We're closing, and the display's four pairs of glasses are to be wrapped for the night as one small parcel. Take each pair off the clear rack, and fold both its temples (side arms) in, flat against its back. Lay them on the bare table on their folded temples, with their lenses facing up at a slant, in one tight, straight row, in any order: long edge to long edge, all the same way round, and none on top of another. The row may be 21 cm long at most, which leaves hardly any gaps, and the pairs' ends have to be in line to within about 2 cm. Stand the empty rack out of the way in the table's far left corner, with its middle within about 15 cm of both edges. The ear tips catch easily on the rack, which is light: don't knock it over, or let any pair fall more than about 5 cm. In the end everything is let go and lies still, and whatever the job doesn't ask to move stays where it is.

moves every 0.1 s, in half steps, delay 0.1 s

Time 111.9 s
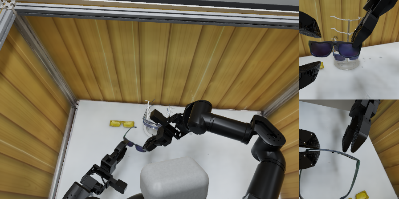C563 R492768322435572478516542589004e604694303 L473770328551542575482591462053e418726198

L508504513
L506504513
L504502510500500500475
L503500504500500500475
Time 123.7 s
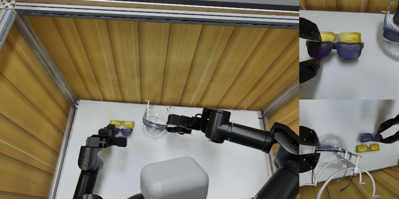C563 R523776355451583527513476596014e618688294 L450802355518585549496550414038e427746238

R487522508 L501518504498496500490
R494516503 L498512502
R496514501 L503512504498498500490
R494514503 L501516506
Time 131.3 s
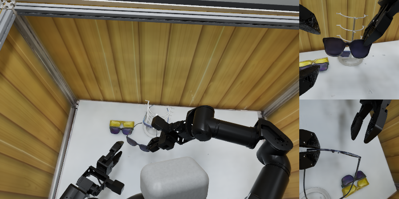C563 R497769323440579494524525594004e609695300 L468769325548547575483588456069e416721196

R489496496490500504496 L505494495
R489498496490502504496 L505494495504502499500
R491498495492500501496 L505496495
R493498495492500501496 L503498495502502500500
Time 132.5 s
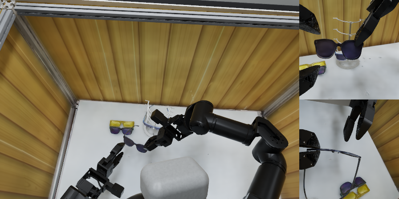C563 R493767323436575484523540589004e605695302 L469767324551542575483590461069e415720194

R497500494
R497500496
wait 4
L508506511502502502500
L516512522
L520510525
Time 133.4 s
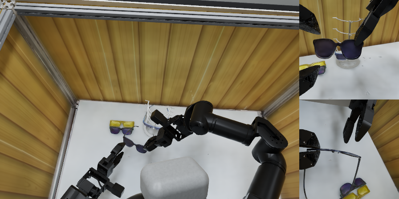C563 R493767322435574483523540589004e605696302 L470768325551542575482590461069e415721195

L516508522502500500500
L508504513
L508502511
L508502513
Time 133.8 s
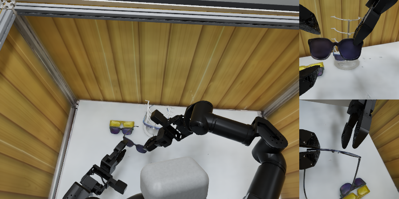C563 R493767322435574483523540589004e605696302 L473769328551542575481591462069e416724198

L508504513
L508504513
L508504513
L508504513
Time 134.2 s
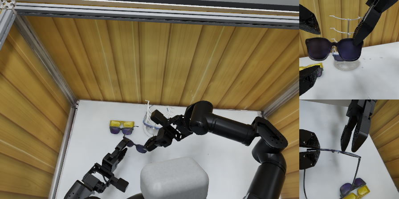C563 R493767322435574483523540589004e605696302 L474770330551541575482591462069e417726200

L503502508
L501500504502500500475
L500500502502500500475
L500500502500500500480
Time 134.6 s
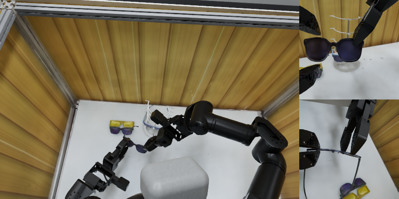C563 R493767322435574483523540589004e605696302 L475771331551541576482591463060e417727201

L502500500498500500491
L502500502500500500490
L502500502500500500490
hold
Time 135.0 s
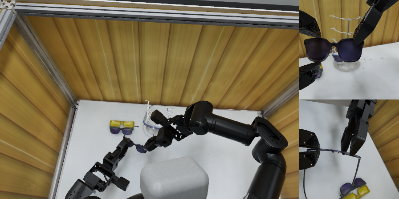C563 R493767322435575483523540589004e605696302 L475771331551541576482591463055e417728201

hold
hold
hold
R500500500500500500514
R500500500500500500508
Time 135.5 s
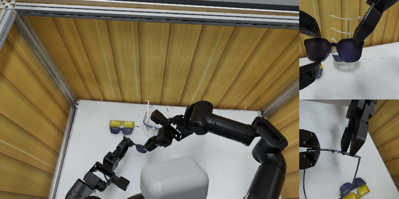C563 R493767322435575483523540589005e605696302 L475771331551541576481591463055e417728201

R500500500500500500506
hold
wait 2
R507494503 L492506499
R513486506 L486514498
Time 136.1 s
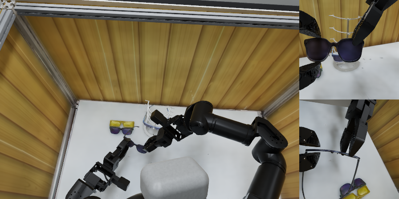C563 R493767322435574483523540589011e605695302 L475771331551541576482591463055e417728201

R522492511496498488500 L481514495
R527500516493498479500 L481510493
R523506519492498475495 L481502495
R525514520492498473495 L481500497
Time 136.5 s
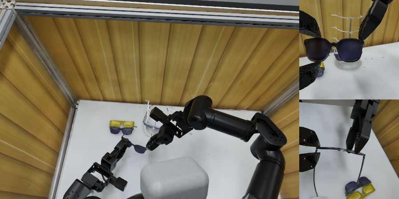C563 R497766324443579479525541587011e602692305 L472772331551541576482591463055e416727201

R516512514495498481500 L488500498
R510514511496500485494 L492494499
R513522506493500483500 L496488501
R501522506496500488500 L504486497
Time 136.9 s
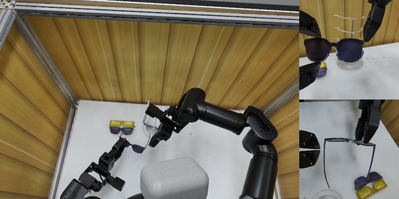C563 R500769326455586475530541586000e594688309 L470771331551541576482591463055e415726201

R491516506 L514488496
R485510508 L519496491
R481506509 L522500488
R477500506 L526504486
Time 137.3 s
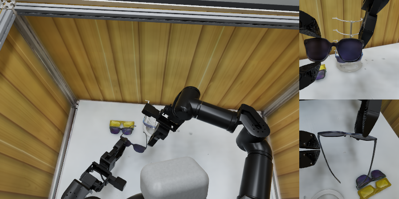C563 R498771327458587474532541586000e588688311 L472769331551541576481591463055e416726200

R477498506 L524504488
R476496502 L525506490
R476494500 L525504490
R479494507501502504500e492490503 L522506486
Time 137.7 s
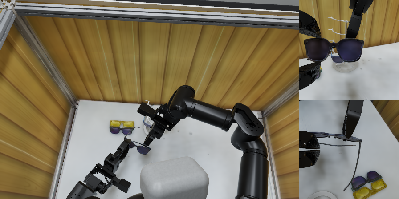C563 R493771328458587474532541586000e584688312 L477769329551541576481591463055e418726199

R484494517502504510500e506494499 L518508485
R493498521504504510500 L517510481
R493498521503506508500 L517510481
R486496516504506510500 L519510481
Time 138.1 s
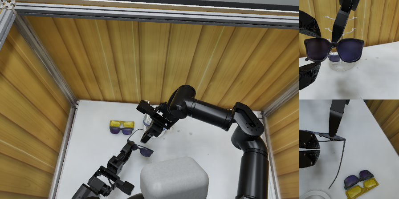C563 R489769331452585477531541586000e584687312 L480770326551541576481591463055e421726197

R485496519504506510500 L518510483
R486498516504506510500 L520508483
R482498515502504512500 L522506484
R484500513502504510500 L524504484
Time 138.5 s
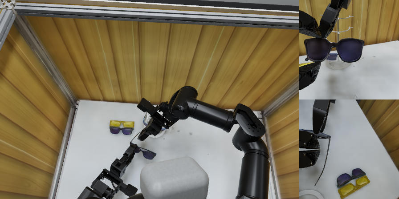C563 R485768335445581481531541586000e586689312 L484772323551541576481591463055e423726195

R482502511504506510500 L524502486
R482502511504506510500 L524500488
R481504505502506510500 L522498488
R486512500501504506500 L517492495
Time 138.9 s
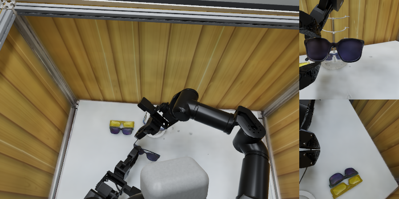C563 R481768337439578485531541586000e587692311 L488771321551541576481591463055e426726193

R493520495 L510486500
R507516491 L497486507e483500509
R518512487 L485492510e476498512
R524506488 L480500511
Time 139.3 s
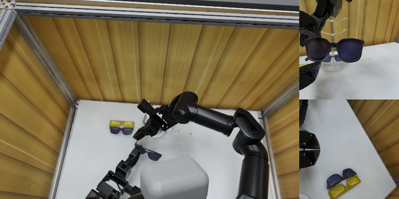C563 R480770336437577486531541586000e588695310 L489769322551541576482591463055e426726194

R524504488 L476502512
R523504480 L474502514
R523502478 L478502514
R519498477 L480502513
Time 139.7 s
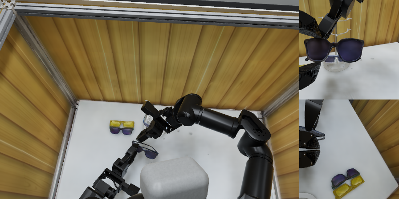C563 R484770333437577486531541586000e593695308 L485769324551541576482591463055e422726196

R517496477 L480502513
R516496487 L483506507
R516496499 L486510502
R515496508 L489510498
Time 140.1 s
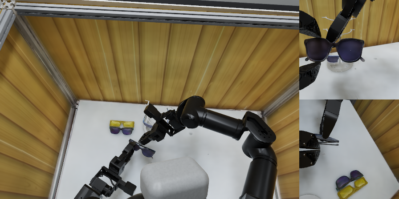C563 R487770330437577486531541586000e597695307 L482769326551541576482591463055e420726197

R516496512 L489510496
R518500513504500499514 L484516499496498503490
R520502513508498499514 L480524501492498503490
R518502509508498497513 L477526506488496504490
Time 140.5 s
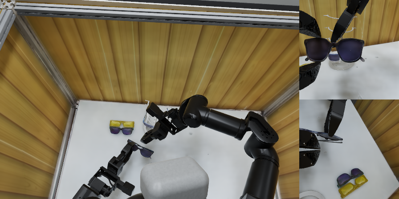C563 R490769332437577487531540587005e598694306 L480772326550542575482590462055e419726198

R517504507508498497506 L475524508490496504490
R520506509510498496500 L477520510490496504490
R522506509508498497500 L477524508490496504490
R518506509508496497500 L477520510492496503490
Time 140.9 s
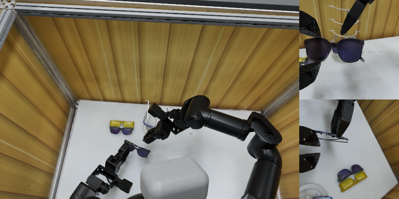C563 R493770334439579491530534589014e600693305 L475776327547549573481587454055e418727199

R513504506506498497500 L483516507494496503490
R515508506506498497500 L485516508492496503490
R520512509508498497500 L483520507490496504490
R522514511510496496500 L479522509488494504490
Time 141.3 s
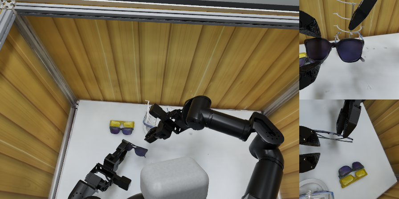C563 R495771336441580494529529591014e602692305 L472779329545554572481584449055e418728201

R522512511510496496500 L477522510488494504490
R522512511508496497500 L480520511488496502490
R522514511508498497500 L479522509488496502490
R515510506506498497500 L483514509494496503490
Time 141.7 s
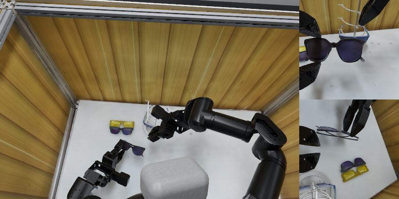C563 R499773338442582497527522594014e604692304 L468784330541560568481579441055e418730204

R517512507506498497500 L485514508492496503490
R520514511510496496500 L483518509488494504490
R527518514512496496500 L480520513488494504490
R526518510510496496500 L482520513488494504490
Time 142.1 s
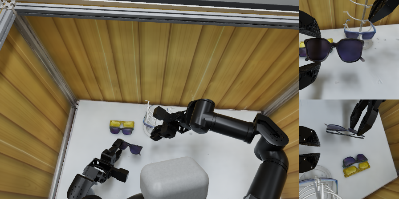C563 R502775340444583501525515596014e606692303 L465787332537566565481574436055e418732207

R526518510509498494500 L480522511486494504490
R517514507506498497500 L489514508490496502490
R518512509508496497500 L487514510492496501490
R524516512509496494500 L485518510488496504490
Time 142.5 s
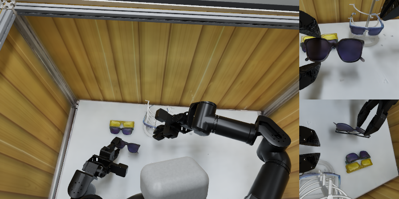C563 R506778343446584505523508597014e608692302 L462790334534572561482569429055e419735211

R526518512509496494500 L482520513486494504490
R524518512510496496500 L484516515486494504490
R524518512510496496500 L484518513486494504490
R517514505506498497500 L491510509492496501490
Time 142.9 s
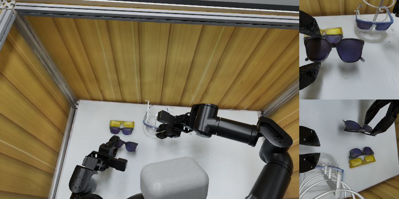C563 R510780346448585510520500598014e609691301 L458794336529578555483561422055e419737216

R517514505506498497500 L491510509492496501490
R520516511507496495500 L489516508488494504490
R524520510509496494500 L488516512488494504490
R520516513508496497500 L490514512488496502490
